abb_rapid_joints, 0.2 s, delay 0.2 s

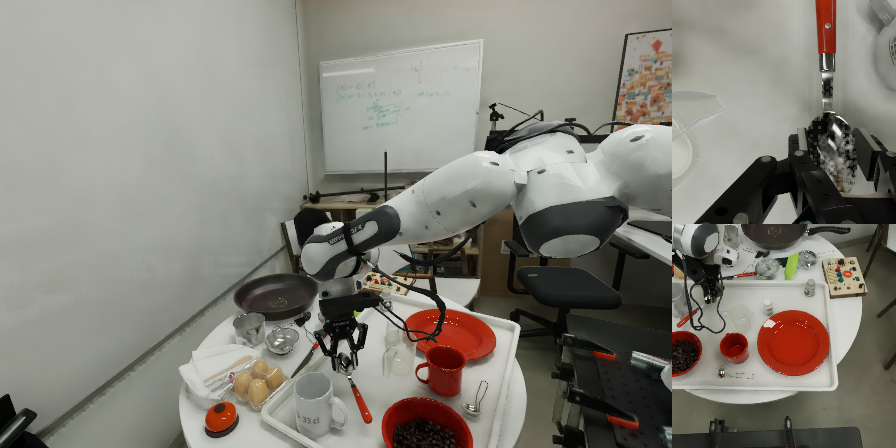R joints 39 72 -47 -73 65 105 25, 655 156 63, -24 25 -94, 70 71 1, 39. Camera 315 732 595, 50 -83 -26, -86 -51 -5
MoveAbsJ [38.8,71.6,-46.6,-73.0,64.5,104.6,25.0], vmax, fine, tool0;
g_MoveTo 39.1;

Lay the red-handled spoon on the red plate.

MoveAbsJ [38.8,68.7,-47.1,-75.2,63.0,101.7,24.2], vmax, fine, tool0;
g_MoveTo 0.2;
